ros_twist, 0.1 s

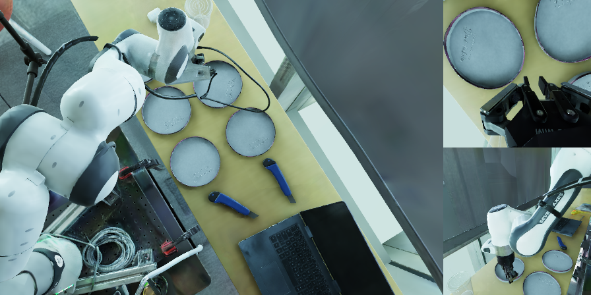R 603 362 61, 0 -1 -100, -94 34 0, 27. Camera 500 -61 1185, 7 12 -99, 87 -49 0

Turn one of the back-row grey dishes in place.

twist: {linear: {x: 0.020, y: -0.033, z: -0.010}, angular: {x: 0.01, y: 0.02, z: -0.30}}
gripper: {position: 0.027}
